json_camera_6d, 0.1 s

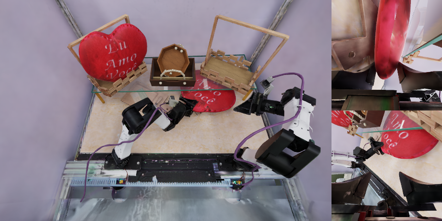R 369 -11 729, -67 -25 70, 72 0 69, 88. L 179 -36 921, 55 -56 62, 15 -66 -73, 59. Camera 863, -4 -48 -88
{"right": {"position": [0.369, -0.011, 0.729], "rotation": [0.170, -0.969, -0.177, 0.723, 0.000, 0.691], "gripper": 0.088}, "left": {"position": [0.179, -0.036, 0.921], "rotation": [-0.821, -0.498, 0.279, 0.152, -0.661, -0.735], "gripper": 0.059}}

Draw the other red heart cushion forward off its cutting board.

{"right": {"position": [0.369, -0.011, 0.729], "rotation": [0.169, -0.969, -0.179, 0.723, -0.001, 0.690], "gripper": 0.089}, "left": {"position": [0.185, -0.034, 0.911], "rotation": [-0.807, -0.500, 0.315, 0.123, -0.664, -0.738], "gripper": 0.048}}
